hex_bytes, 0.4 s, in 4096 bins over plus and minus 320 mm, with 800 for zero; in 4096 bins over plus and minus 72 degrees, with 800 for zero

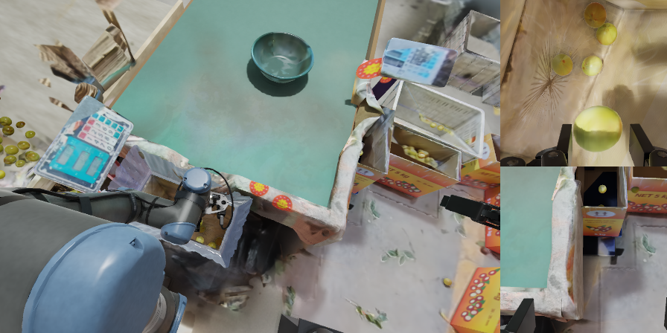R 452 413 107, 13 87 47, 95 2 -31, 87. L -112 909 166, -9 98 -17, 3 -17 -99, 41. Camera 1240, 9 91 39, 100 -9 0

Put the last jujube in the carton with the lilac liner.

8008008008008008000067DC8335DF88A84A7FF56A
